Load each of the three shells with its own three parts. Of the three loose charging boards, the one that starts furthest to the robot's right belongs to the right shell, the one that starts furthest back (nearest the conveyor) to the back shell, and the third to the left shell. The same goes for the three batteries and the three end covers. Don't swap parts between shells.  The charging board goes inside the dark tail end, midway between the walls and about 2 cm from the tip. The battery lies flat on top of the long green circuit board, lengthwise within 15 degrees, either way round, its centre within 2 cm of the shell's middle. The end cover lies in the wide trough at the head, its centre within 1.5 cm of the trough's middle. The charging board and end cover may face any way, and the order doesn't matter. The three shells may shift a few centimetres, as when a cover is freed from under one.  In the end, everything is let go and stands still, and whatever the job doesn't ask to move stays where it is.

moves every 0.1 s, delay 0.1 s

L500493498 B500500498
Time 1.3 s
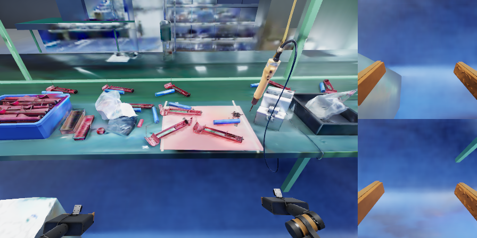C536 R612700358503575566600500497072e616647233 L394704343496573568600504501072e393648216 E500536

R496505496 L498488494
R496505496 L498471490
R497503498 L498457486
R498501499 L498449484
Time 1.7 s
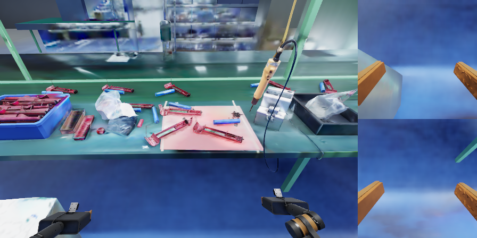C536 R612699358503575566600499497072e616647233 L394693341496573569600504502072e392648214 E500536

R499501499 L497447483
L483451485500500500495
L469456486500500500495
L459463489500500501492
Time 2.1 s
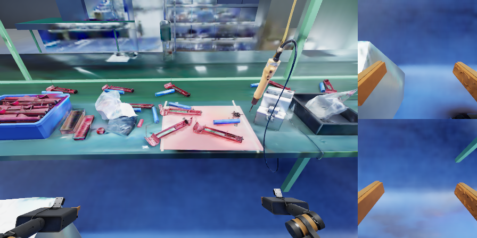C536 R612700358503575566600499497072e616647233 L390671334497573569600503501069e386646213 E500536

L456471491500500501492
L467480494500500501492
L479488496500500501492
L490496498499500500492
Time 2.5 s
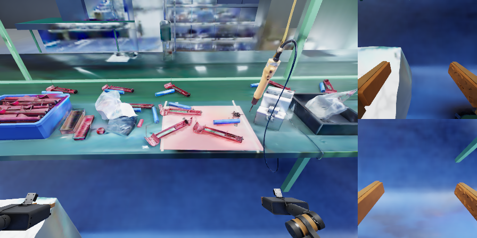C536 R612700358503575566600499497072e616647233 L375660331496572569600504501059e373642212 E500536

L496501499499500500492
L498501500500500500492
L499502499500499500492
L499502499499499500492
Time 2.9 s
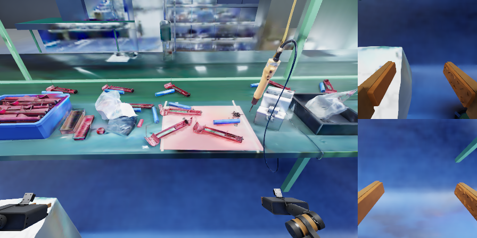C536 R612700358503575566600499497072e616647233 L374659331496573569600504501048e371641212 E500536

L499502499499500500492
L499501499500500500492
L499501499500500500492
L499501500500500500495
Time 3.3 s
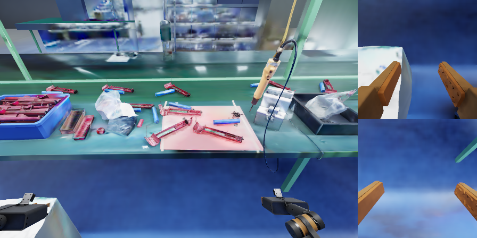C536 R612700358503575566600499497072e616647233 L374659330497573568600503501037e371642212 E500536

hold
hold
hold
Le498499500
L499501499499501500500e493497501
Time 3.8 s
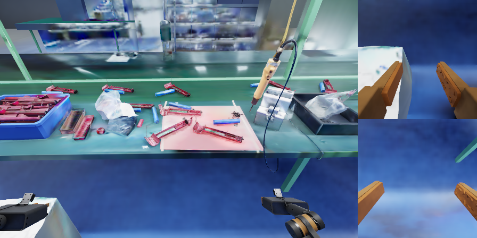C536 R612700358503575566600499497072e616647233 L374659331497573569600503501035e371641212 E500536

L497504499497501499500e485493502
L495505498496501498500e476489502
L492506497495502498500e469484502
L490506496494502498500e464479503
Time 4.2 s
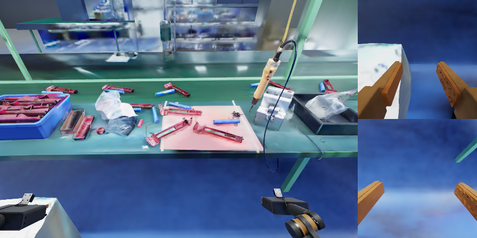C536 R612700358503575566600499497072e616647233 L373661330500576565600501499035e363638213 E500536

L487506495493502498500e458474505
L484505493492501498500e456468507
L481504492490500497500e454462510
L480501492489499497500e454457513
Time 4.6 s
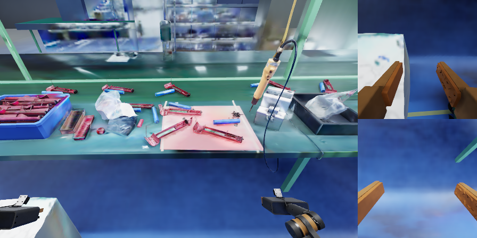C536 R612700358503575566600499497072e616647233 L368664327505583556600495498035e346626215 E500536

L478497491488498497500e455450515
L476493491488496498500e458445518
L476488491488494498500e462440521
L476483492487493499500e466434524
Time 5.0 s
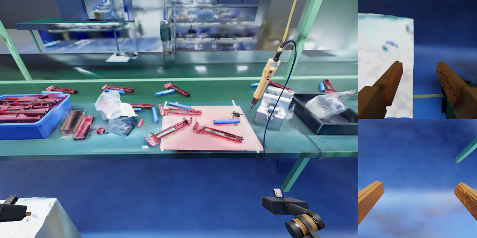C536 R612700358503575566600499497072e616647233 L359662323508591541599490504035e328604221 E500536

L478479494487492500500e473431528
L481473497488491500500e480429529
L485470499489489500500e488429529
L489467502490488500500e495429530
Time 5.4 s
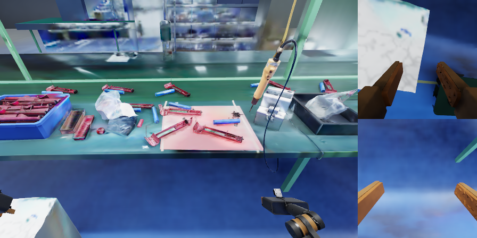C536 R612700358503575566600499497072e616647233 L351653320506597523597489521035e318576232 E500536

L494464504491488501500e502429532
L499463506492488502500e509431532
L506466506492488501500e515434533
L510464509494487501500e521438531
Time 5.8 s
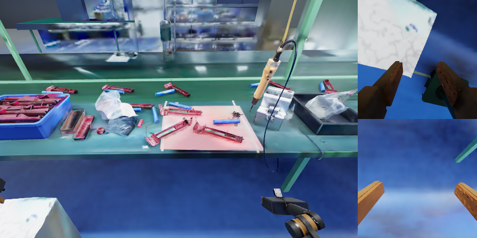C536 R612700358503575566600499497072e616647233 L350639321503599511591493540035e319548245 E500536

L515467509494488502500e525445529
L518469510495489502500e528451527
L520473510497490502500e529456524
L521477509497491501500e528463520
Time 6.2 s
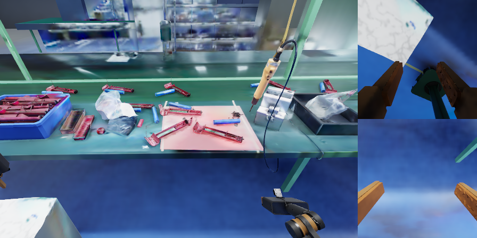C536 R612700358503575566600499497072e616647233 L357625326501600504582497557035e328525257 E500536

L520481508498492501500e527470518
L520485506498493501500e525475515
L516488504498495501500e520481512
L512491504499496501500e516486508
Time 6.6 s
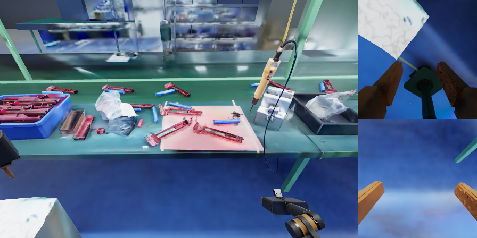C536 R612700358503575566600500497072e616647233 L365618329500600500575500566035e338513264 E500536

L507496502e509492504
L503499501e504497502
hold
hold
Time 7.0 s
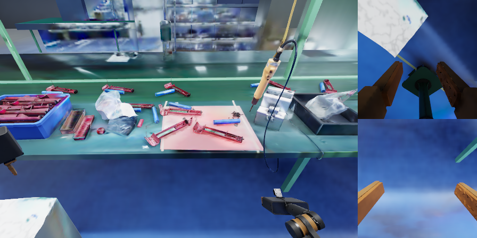C536 R612700358503575566600500497072e616647233 L367616329499600500573501568035e342510266 E500536

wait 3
B504497496
B508494492
B512491488
B515489487
B516489486
B516489485
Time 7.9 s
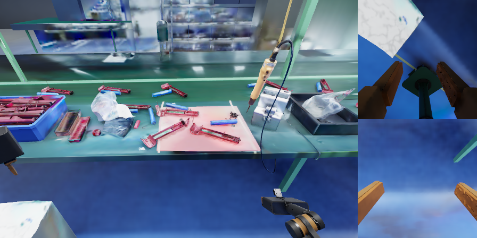C536 R609700359503575566600500496072e612647234 L364616331499600500573501568035e339510268 E500536

B516489485
B516489485
B516489485
B515489485
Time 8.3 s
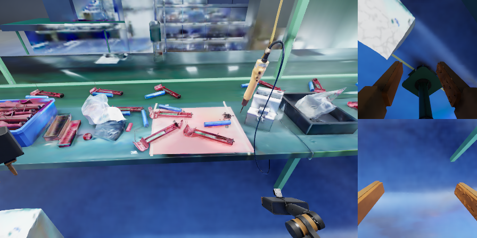C536 R612697360504575566600500495072e613645235 L367614335499600500574501567035e340508272 E500536

B515489485
B515489485
B516488485
B516488486
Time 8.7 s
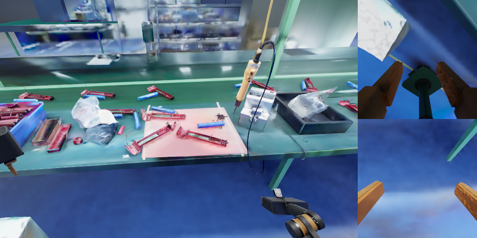C536 R612699360503575566600500496072e614646235 L367616334499600500574501567035e341509270 E500536

B516488486
B516489486
B516489485
B516489485
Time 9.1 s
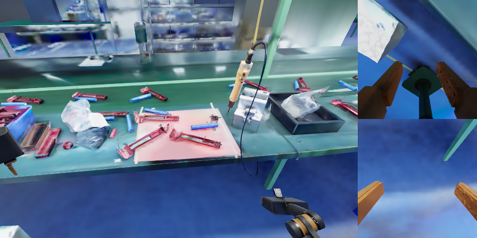C536 R611697362503575566600500496072e613644237 L366614334499600500573501568035e340507271 E500536

B515489485
B515489485
B515489485
B516489485
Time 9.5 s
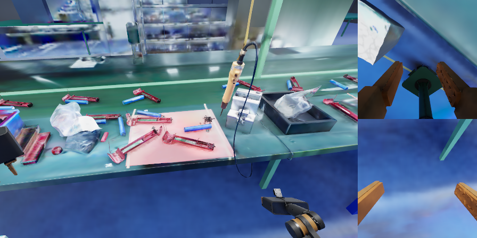C536 R612699359503575566600500496072e614647233 L367616332499600500574501567035e341510269 E500536

B516489485
B516489486
B516488486
B516489485
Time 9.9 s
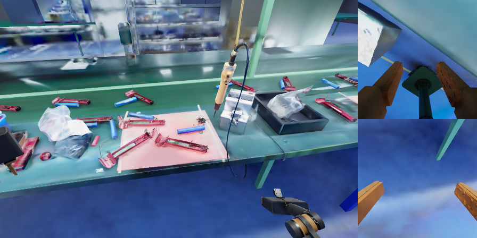C536 R611699359503575566600500496072e613647234 L366616332499600500574501568035e340510268 E500536

B516489485
B516489485
B515489485
B515489485
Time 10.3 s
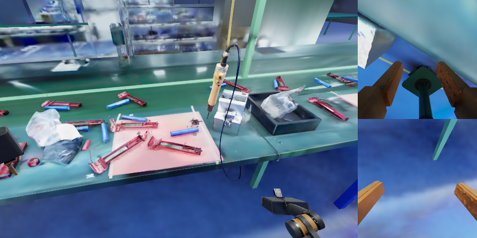C536 R613697361503575566600500496072e615644236 L367613334499600500573501568035e342507270 E500536

B515488485
B516489485
B516489485
B516489486
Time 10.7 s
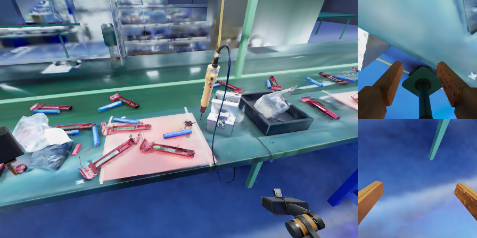C536 R610701358503575566600500495072e612648233 L365617332499600500574501567035e339511269 E500536

B516489486
B516489486
B516489485
B516489485
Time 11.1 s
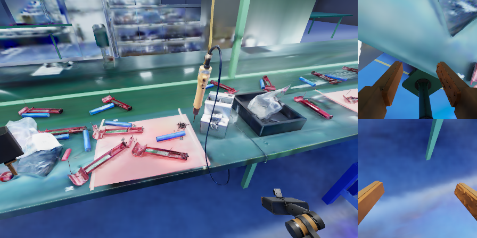C536 R612698361503575566600500496072e615646236 L367615333499600500573501568035e341509269 E500536

B516489485
B516489485
B516489485
B515489485
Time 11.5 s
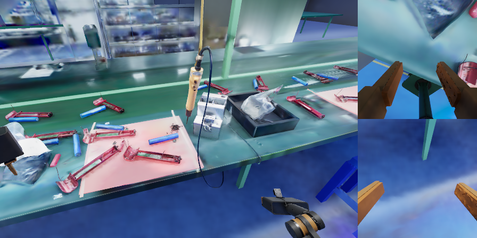C536 R612702359502575566600500498072e617649233 L367618327499600500572501569035e343512263 E500536

B515489485
B515489486
B516489486
B516489485
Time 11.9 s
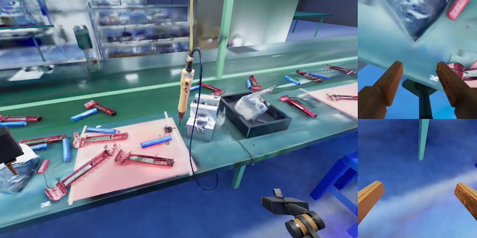C536 R609700360503575566600500496072e612647234 L364616331499600500573501568035e339510268 E500536

B516489485
B516489485
B516489485
B516489485
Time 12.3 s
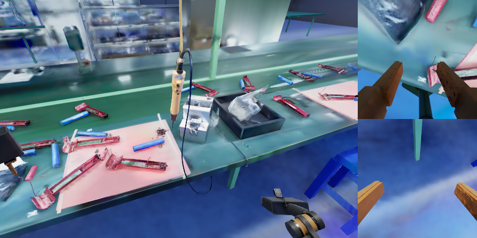C536 R609698361503575566600500496072e611646236 L364615334499600500574501568035e338509270 E500536

B516489485
B516489485
B516489486
B516489486
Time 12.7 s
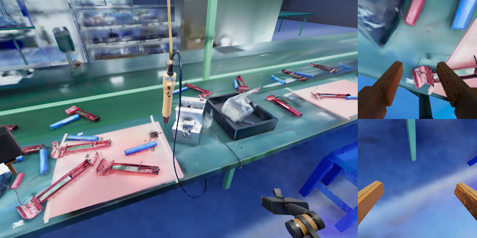C536 R611700360503575566600500497072e614648235 L366617331499600500573501568035e341511267 E500536

B516489485
B515489485
B515489485
B515489485
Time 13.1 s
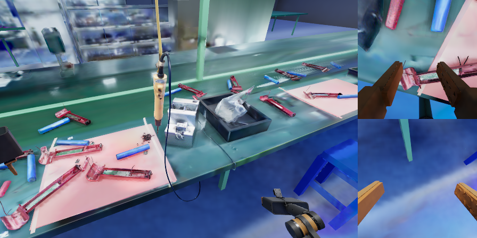C536 R609700360503575566600500497072e612647235 L364616331499600500573501568035e339510267 E500536

B516489485
B516489485
B516489485
B516489486
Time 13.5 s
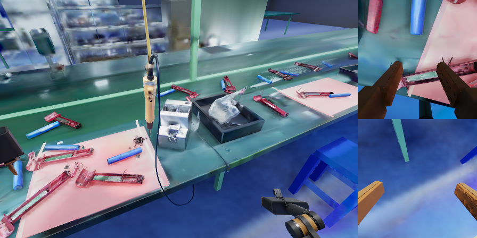C536 R610698360503575566600500496072e613645235 L365614333499600500574501568035e339508269 E500536

B516489486
B516489486
B512492489
B508495493
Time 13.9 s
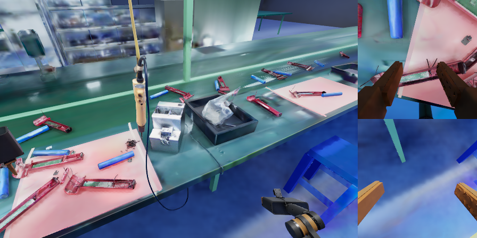C536 R610703361504575566600500495072e611650235 L365619336499600500574501567035e338513273 E500536

hold
hold
hold
hold
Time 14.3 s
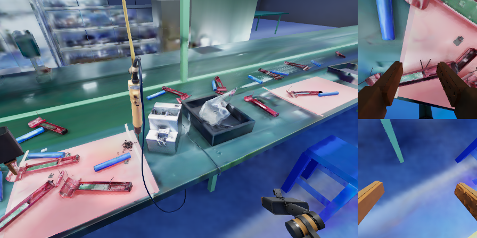C535 R610698362502575566600500497072e613645237 L365614332499600500573501569035e340508268 E503537

E731530
E731530
E686512
E616501
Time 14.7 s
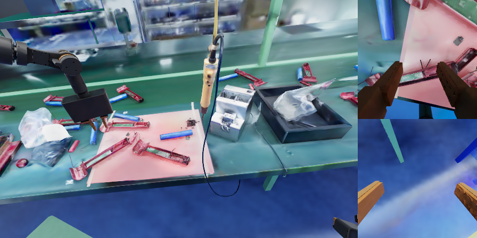C541 R647698306528575560591500458072e601645190 L410614375499600500594501534035e362508327 E526542

E546500
E508500
hold
hold
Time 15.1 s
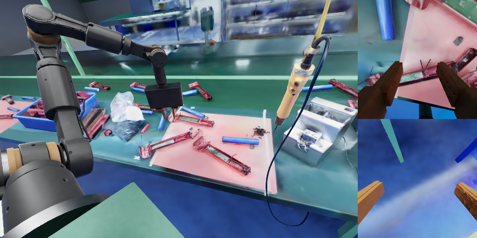C538 R663700246549575544568500426072e576647156 L471616400499600500600501495035e408511374 E546542

L500501508
L500502516
L499506534
L499509550
L500511558500500500500
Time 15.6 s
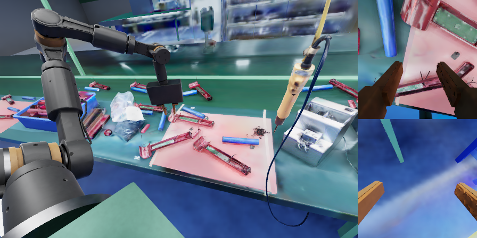C538 R663700246549575544567500426072e576647156 L471618415500600501600500495035e412516378 E546542

L500512560500501500500
L499515554
L499518549
L500520528
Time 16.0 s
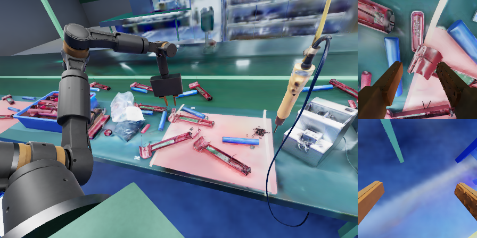C538 R663700246549575544567500426072e576647156 L471622437500600501600500494035e421525383 E546542

L500521509
L500511502
L500503500
hold
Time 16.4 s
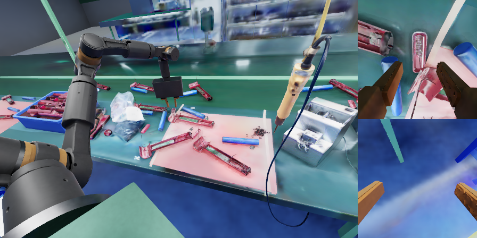C538 R663700245549575544567500426072e576647156 L470628442499600500600501494035e426531385 E546542

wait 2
L500506501499501499500
L500512501
L499520500
L500525499
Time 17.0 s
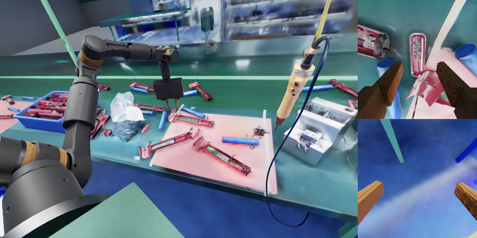C538 R663700245549575544567500426072e576647156 L471632442500600500600500493035e427533385 E546542

L500520499
L499512499
L499506499500500500495
L500502500500500500495
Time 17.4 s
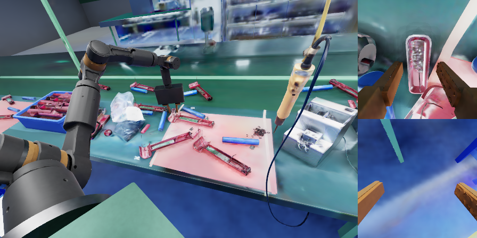C538 R663700245549575544567500426072e576647156 L471639442500600500600500493034e428537386 E546542

L500500500500500500492
L500500500500500500492
L500500500500500500492
L500500500500500500492
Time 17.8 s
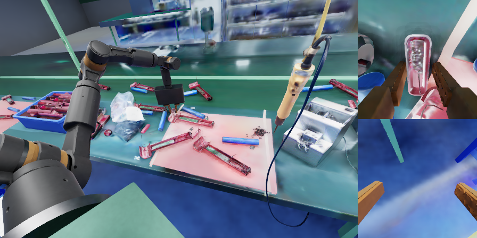C538 R663700245549575544567500426072e576647156 L471639442500600500600500493024e428537386 E546542

L500500500500500500492
L500500500500500500492
L500500500500500500495
L500500506500500501495
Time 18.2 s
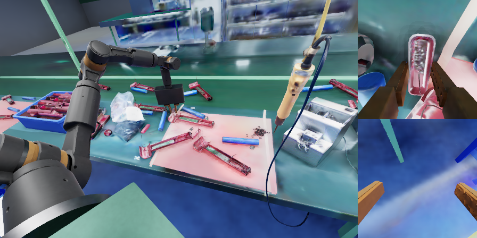C538 R663700245549575544567500426072e576647156 L471639442500600500600500493020e428537386 E546542

L501499511500500501506
L501500514
L501499516
L501483509
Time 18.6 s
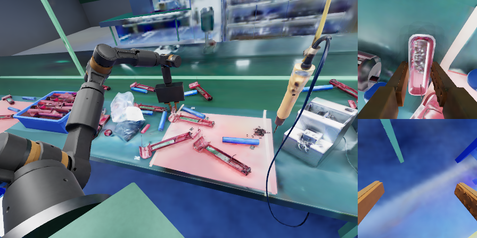C538 R663700245549575544567500426072e576647156 L471638447499600500600501493020e431539386 E546542

L501468502
L503463487501508500500
L503464472501517500500
L503481460500524499500
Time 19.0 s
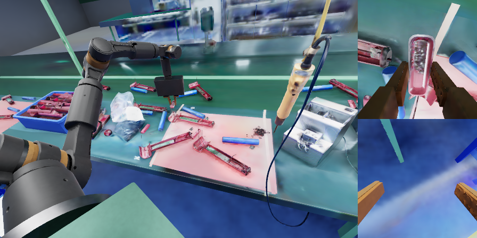C538 R663700245549575544567500426072e576647156 L472627444498600500599502484020e429534385 E546542

L503498452500529499500
L503507469500518499500
L502515487500506500500
L499510496
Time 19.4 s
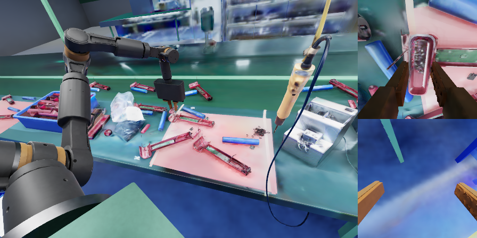C538 R663700245549575544567500426072e576647156 L473626429499600500589501454020e419527383 E546542

L499503498
hold
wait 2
L499507501
L499515501499500499500
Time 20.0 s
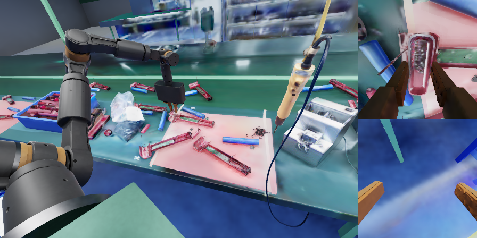C538 R663700245549575544567500426072e576647156 L473628428499600501589501454020e419527383 E546542

L499514500
L499510500
L499505500500501500514
L500502500500501500507
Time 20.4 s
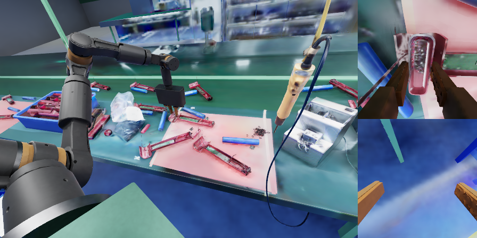C538 R663700245549575544567500426072e576647156 L473633428500600500589500454023e419530384 E546542

L500500500
hold
hold
hold
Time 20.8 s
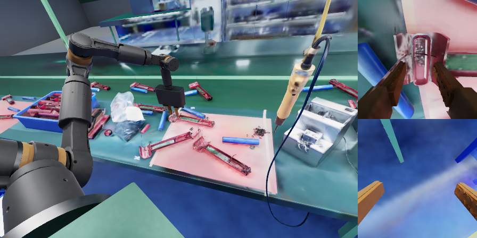C538 R663700245549575544567500426072e576647156 L473633428500600500588500453028e419530384 E546542

L500492500
L500484500
L507477502501490500500
L513473503501481500500
L524483504501467500505
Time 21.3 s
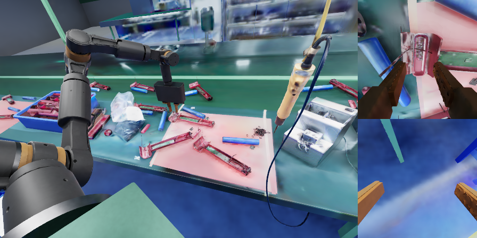C538 R663700245549575544567500426072e576647156 L474627429499600500593500463028e421527383 E546542

L532495504501455500505
L535499505500450500506
L537501505500447500500
L532504505500454501505
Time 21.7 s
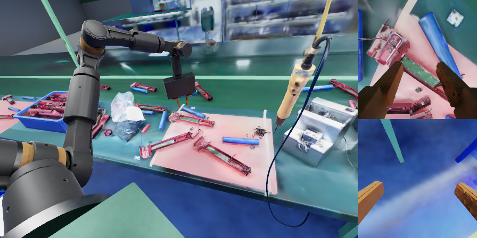C538 R663700245549575544567500426072e575647156 L488623431501600500594499533035e436524381 E546542

L527507503500462501500
L516513502500478500500
L506517501500493500500
L501510500
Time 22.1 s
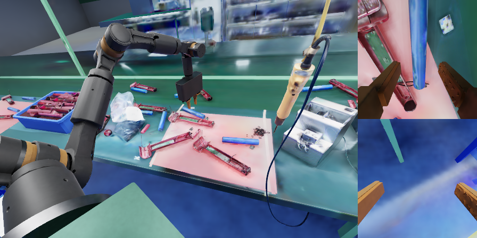C538 R663700245549575544567500426072e575647156 L498627432500600500570500572039e450527379 E546542

L499502499
hold
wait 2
L500510500
L500520501500501501500
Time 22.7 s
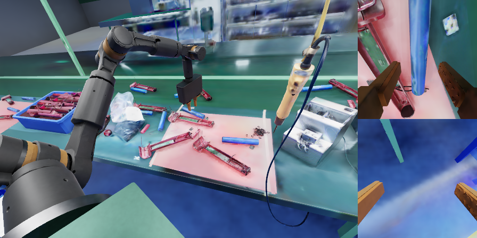C538 R663700245549575544567500426072e575647156 L498629432500600500568500573039e451529379 E546542

L499521500
L499518499
L500509499500500500495
L500503499500500500495
